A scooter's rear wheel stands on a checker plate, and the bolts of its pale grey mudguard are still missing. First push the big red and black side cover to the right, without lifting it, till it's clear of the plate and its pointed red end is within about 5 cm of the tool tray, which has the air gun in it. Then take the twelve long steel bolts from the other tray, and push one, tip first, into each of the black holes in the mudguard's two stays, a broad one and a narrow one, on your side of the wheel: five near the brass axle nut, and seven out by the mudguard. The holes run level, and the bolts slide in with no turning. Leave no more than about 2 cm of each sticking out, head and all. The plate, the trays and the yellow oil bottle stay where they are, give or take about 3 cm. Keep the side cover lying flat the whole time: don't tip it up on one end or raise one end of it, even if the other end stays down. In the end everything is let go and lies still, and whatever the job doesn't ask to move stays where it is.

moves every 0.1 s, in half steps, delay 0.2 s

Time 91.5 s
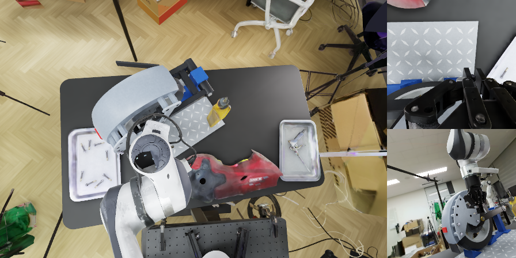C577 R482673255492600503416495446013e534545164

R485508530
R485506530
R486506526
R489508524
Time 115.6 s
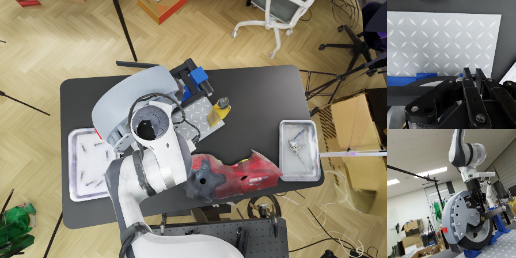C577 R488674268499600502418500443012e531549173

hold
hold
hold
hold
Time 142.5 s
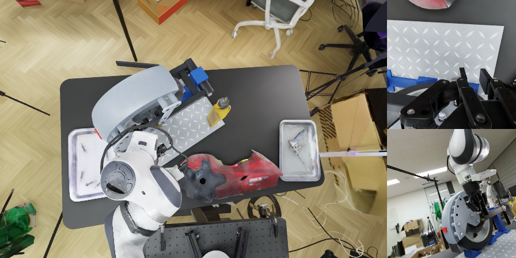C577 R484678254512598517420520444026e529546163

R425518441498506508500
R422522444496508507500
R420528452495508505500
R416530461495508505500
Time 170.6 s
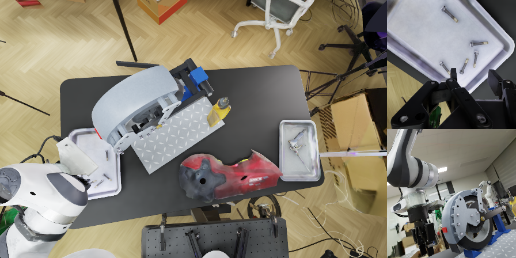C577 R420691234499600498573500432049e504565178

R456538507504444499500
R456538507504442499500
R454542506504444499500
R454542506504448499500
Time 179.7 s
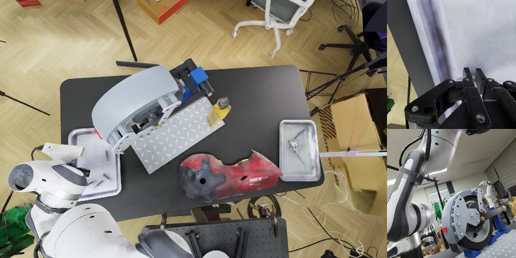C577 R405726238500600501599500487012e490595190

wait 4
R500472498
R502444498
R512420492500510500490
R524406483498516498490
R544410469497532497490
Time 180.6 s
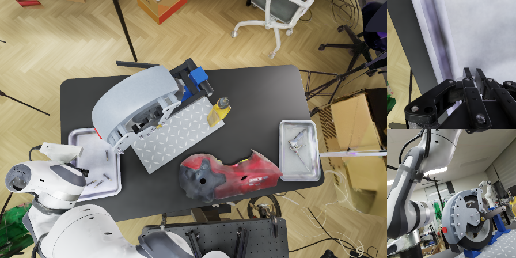C577 R404722239499600501599502487012e491593189

R559420454496542499490
R574432444494552499490
R578442443496556501490
R583444448497558503490
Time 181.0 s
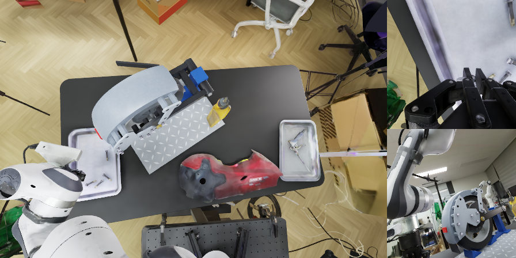C577 R408710236498600502597502474012e495582187

R585446455499560504490
R588444464499560504490
R588444470501562504490
R589442478501562504490
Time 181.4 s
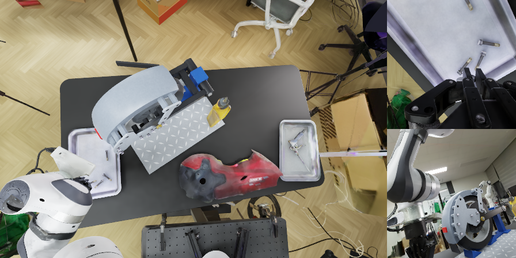C577 R418703229498600501586502450012e502569181

R588442482501562506490
R588442489501562506490
R587444494503560507490
R585444502503560507490
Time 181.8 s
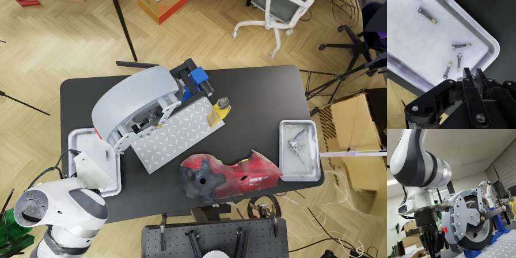C577 R431696225497600502568503427012e510559174

R583446506503560507490
R581446512503562507490
R578448517503562507490
R577448521503562507490
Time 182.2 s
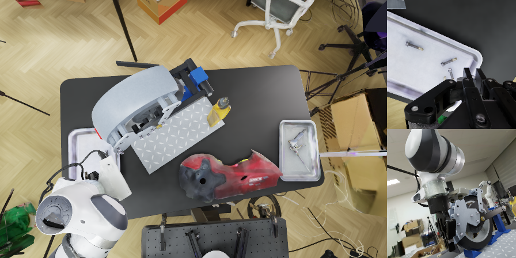C577 R444689225497600504545505411012e518551168

R574450526503560507490
R573452530505560507490
R570454534505560507490
R570456538505560507490
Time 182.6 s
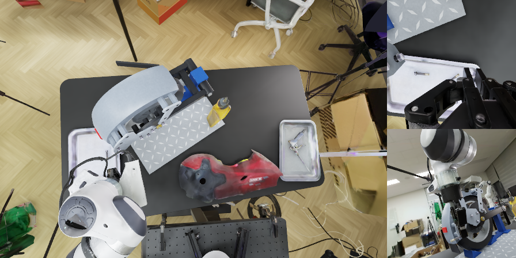C577 R457684228497600507518507402012e526546162

R569456542505560505490
R567456547505560505490
R569458550505558503490
R570460554505558503490
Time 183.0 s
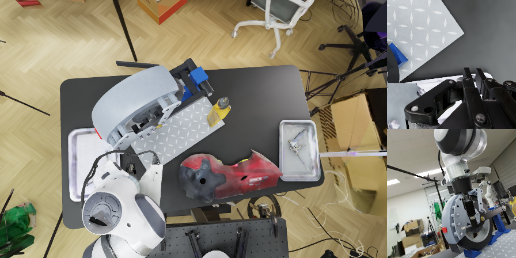C577 R469679233498600509489509401012e532544158

R570460554504558501490
R570460556504558501490
R570460556504558501490
R572462557504558499490
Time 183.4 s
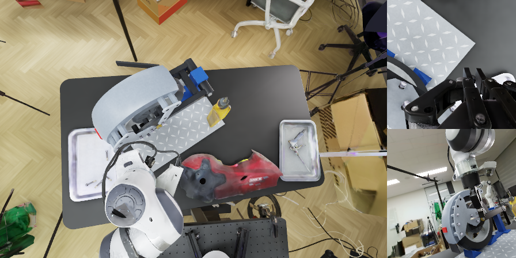C577 R480675240499599512461511409012e537542156

R572462557502560498490
R573462559502558498490
R570460562502558498490
R569458568502550498490
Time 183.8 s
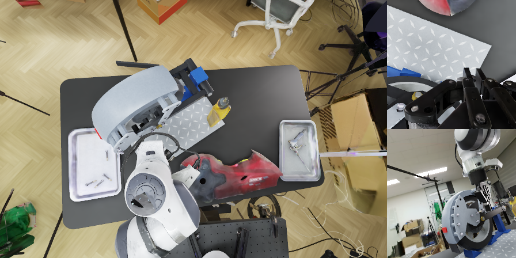C577 R492672247503599514437513423012e540542155

R566458574500542498490
R553460585500528498490
R539462594500518498490
R519472580499512496490
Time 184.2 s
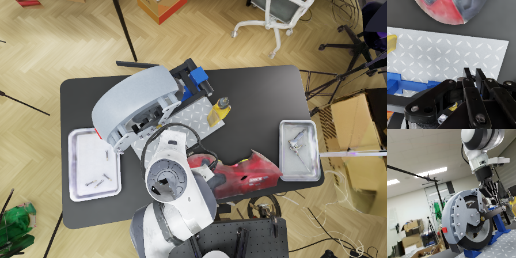C577 R503668254505599515421513440012e542541155

R499484580497506495490
R485492579
R479496577
R480498571
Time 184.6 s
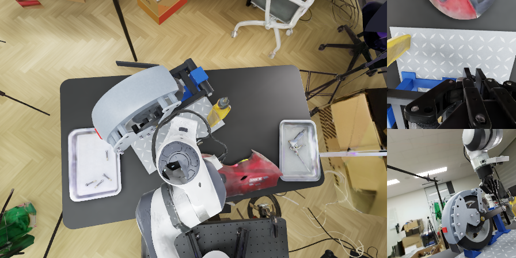C577 R507664262507599516418514445012e542542157

R478498565
R477496557
R477496550
R478494542
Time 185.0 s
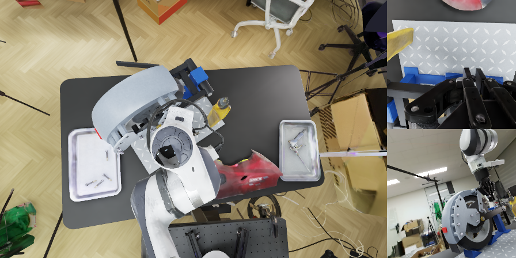C577 R505664269508598516418515445012e539543162

R479494540
R477494540
R478494536
R476496534
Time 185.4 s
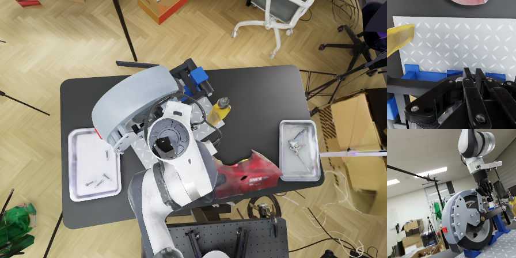C577 R504664272508598516418516445012e537544164

R477496532
R480496528
R480496526
R480496524
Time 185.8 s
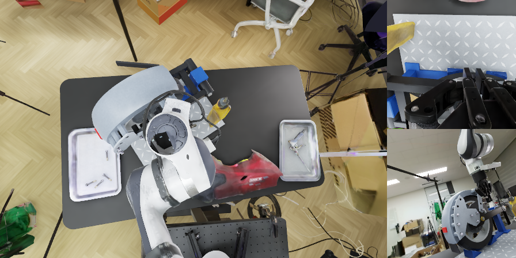C577 R504664273508598516418516446012e537545165

R481494522
R481494522
R481494520
R483494523
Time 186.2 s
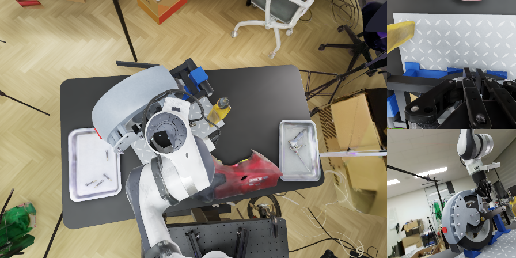C577 R504664274508598516418516446012e536545166

R489494522
R496494518
R502494511
R503494505
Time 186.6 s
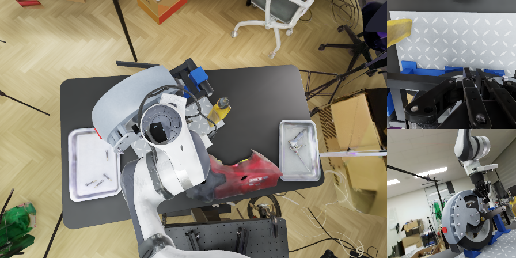C577 R501664276508599513418514445012e534546168

hold
R501498496
R501500496
R501500496
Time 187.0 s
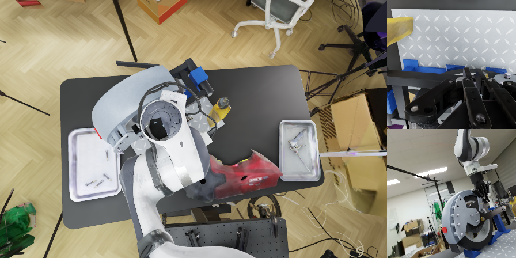C577 R501664277508599513418514445012e534547169

R501500496
R501500496
R501500496
R501500496
R501500496
R501500496
R501500496
R501500496
R501500496
R501498496
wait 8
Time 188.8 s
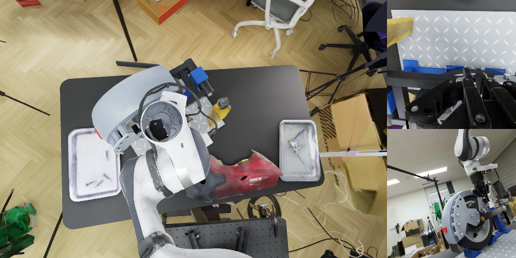C577 R501664277508599514418514445012e534546168

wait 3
R497502505
R494502507
R494502511
R491502514
R489502520
R486502526
R486502526
R483502529
R480502535
R477502540
R477502540
R474502544
R472500545
R472502543
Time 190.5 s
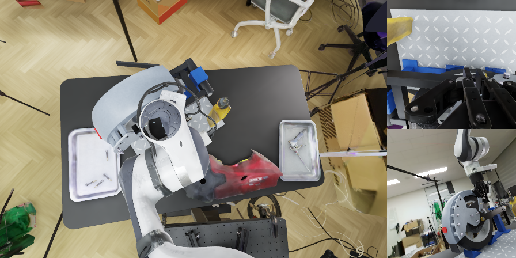C577 R501664277508599513418514445012e534547169

R476502536
R479502532
R481502531
R484502527
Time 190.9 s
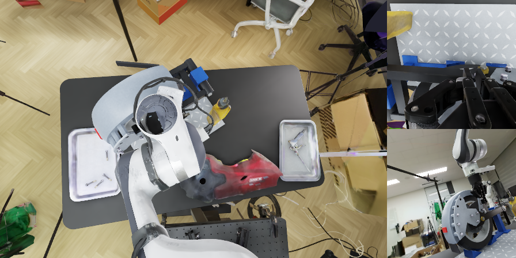C577 R499664280508599514418514445012e532548171

R485502523
R487502522
R488502520
R488502518
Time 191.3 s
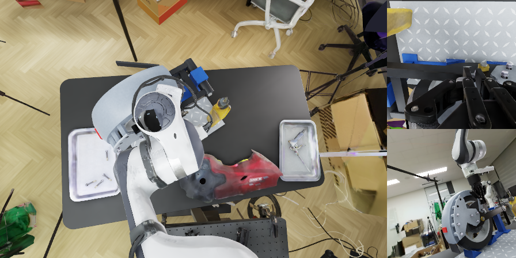C577 R498664282508599515418515445012e532548172

R488502518
R490502516
R493502513
R496502507
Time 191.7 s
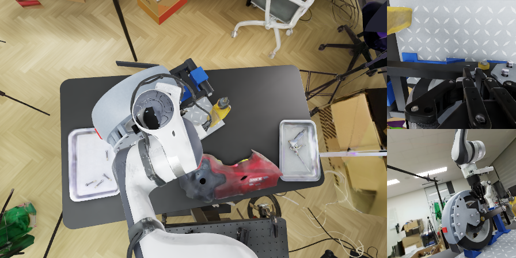C577 R497664282508599514418514445012e531549172

hold
hold
hold
hold
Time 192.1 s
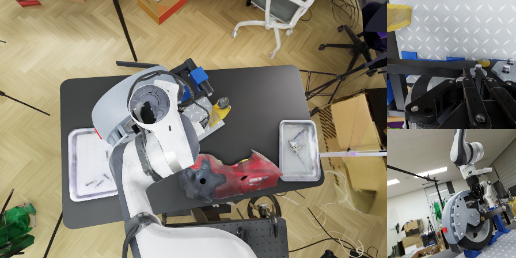C577 R496664284508599513418514445012e530550174

hold
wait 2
R502500500502500502514
R502500500502500502513
R505500497502500500513
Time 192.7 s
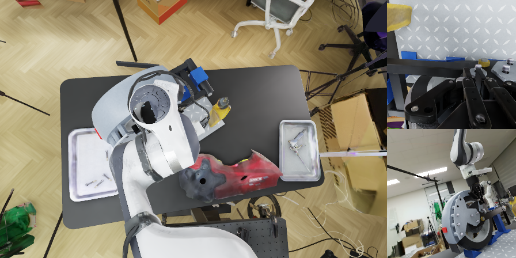C577 R496664284508599513418514445012e530550174

R506500493502500500506
R517502471
R529502451
R531506423
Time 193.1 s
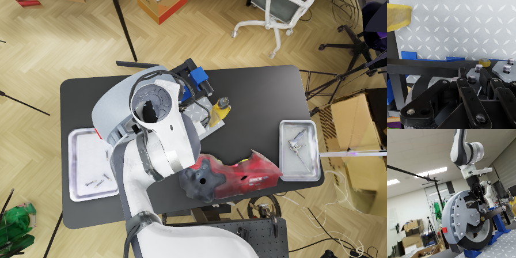C577 R497664284508599513418514445026e530550174

R530506400
R509508393502506500500
R485510392502514500500
R459516399502526500500
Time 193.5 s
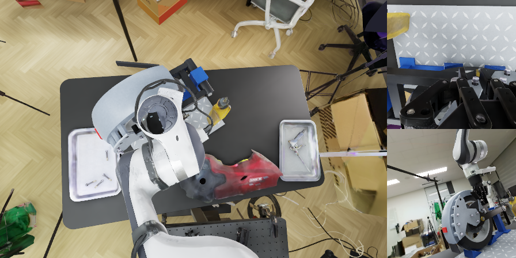C577 R499666278507599512418513445026e532548171

R444520408500536500500
R441524415500544500500
R441526424500548500500
R444528428500550500500
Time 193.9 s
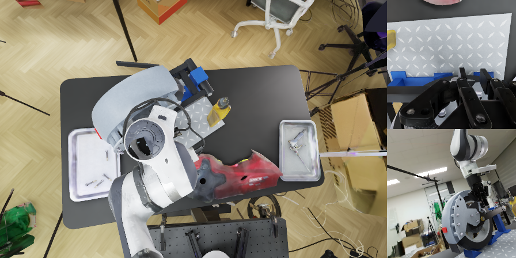C577 R492669266507599510412511455026e533546166

R444530430500550498500
R443534434498550498500
R440536436498550500500
R440538438496552499500
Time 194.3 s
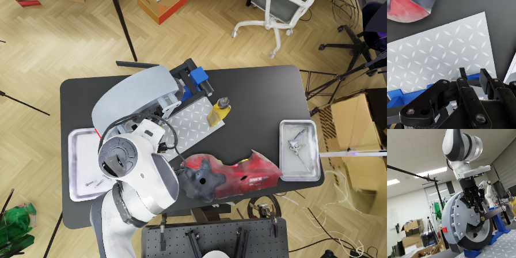C577 R481672257507599508403509476026e530546165

R437538441496552499500
R434538445498552502500
R431538450498552502500
R428538454498552502500
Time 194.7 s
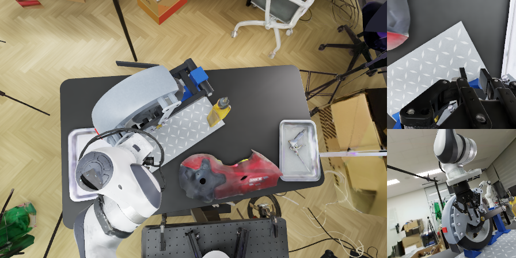C577 R470677249508600505400508499026e526547165

R425540457500552502500
R423540459500552502523
R423542461500554502523
R422544463500554502521
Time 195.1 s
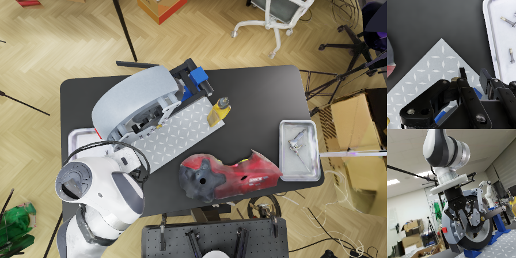C577 R459682241507600501403506523026e521549166

R421544467502552502512
R421544468502552502500
R421544468502552500500
R420546470502552500500
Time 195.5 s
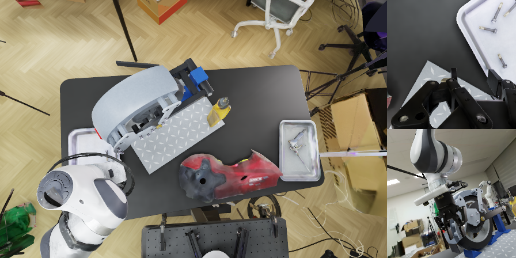C577 R447687236504600499411504546049e514553167

R418546472502552502500
R418548474502552502500
R419548476503552503500
R419548478504552501500
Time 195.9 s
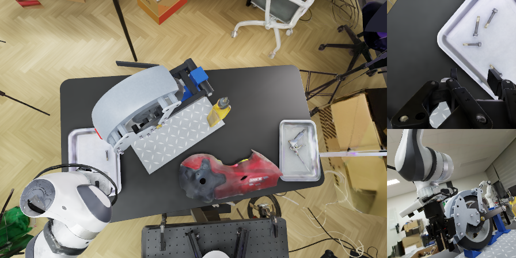C577 R435693231502600498425503566049e507557168

R420546481504552501500
R443534490504540499500
R450532495504532499500
R455528498504526499500
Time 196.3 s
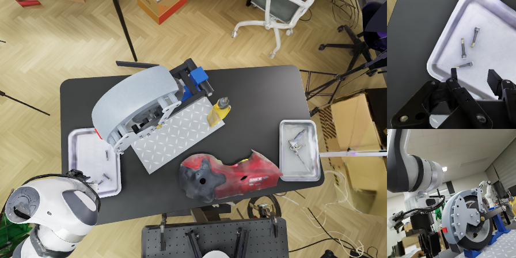C577 R425698227500600498440502580049e500562168

R457526499504524499500
R467522499504518499500
R475524501505514497500
R481524502505510497500
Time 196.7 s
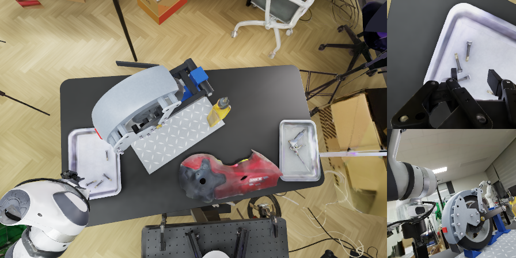C577 R417702225499600498451501587049e495567168

R485524503505508497500
R487522501502508498500
R489520502502508498500
R490520500504508499500
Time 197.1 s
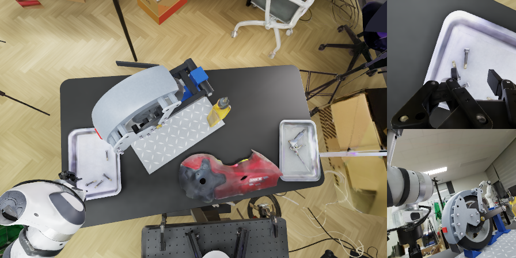C577 R413705225499600498453501589049e492571168

R488520499505506497500
R490516498505506497500
R492512498505506497500
R498506502504506499500
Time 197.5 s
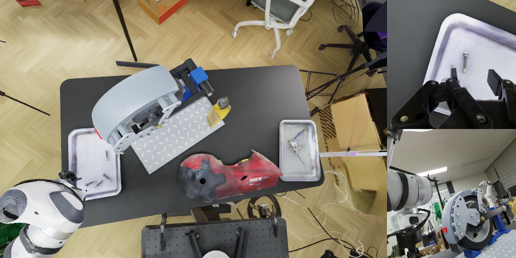C577 R411708225499600498454501589049e490573169

R502504502504506499500
R502502502504506499500
R504502501503506497500
hold
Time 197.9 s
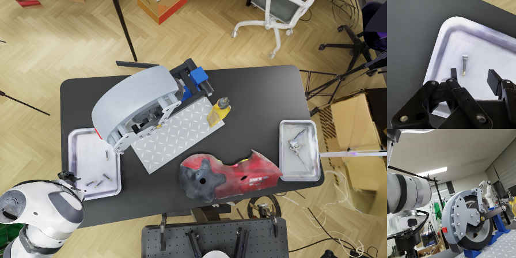C577 R410709225499600498455501589049e489574169

hold
hold
hold
hold
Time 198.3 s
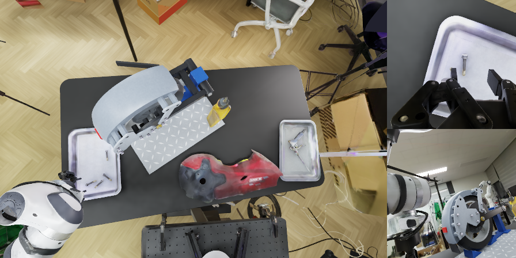C577 R411709225499600499457500590049e489574168

hold
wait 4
R493518494500496500482
R486536489500494500482
R483554486500494500485
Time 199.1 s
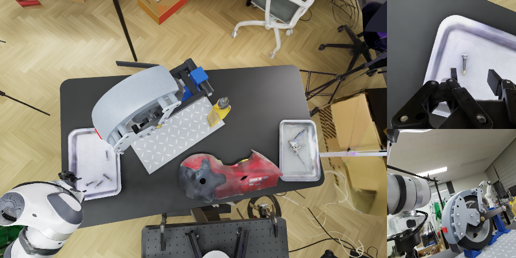C577 R411709225500600500457500590048e488574168

R480562489500496502494
R479558493
R480550500
R482538500
